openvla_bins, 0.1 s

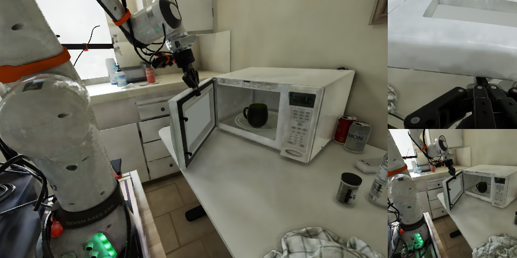R 15 -145 735, 36 89 29, 30 -40 86, 0. Camera 468, -9 -91 -42

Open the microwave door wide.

118 126 135 128 123 126 1
